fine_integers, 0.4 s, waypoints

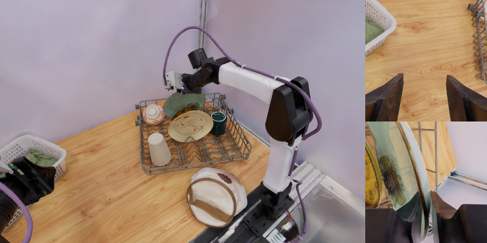R 501 -309 234, 73 14 -67, 67 -35 65, 8. L 358 237 280, 90 -36 -24, -31 -93 21, 47. Camera -47 89 684, 60 -41 -68, -57 -82 0
50098,-30888,23416,20901,15355,10420,753,35778,23696,28006,22167,-1795,16667,4687

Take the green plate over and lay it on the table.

51361,-28980,32075,19965,13825,12887,0,35968,23511,28853,21839,-1387,16201,4648
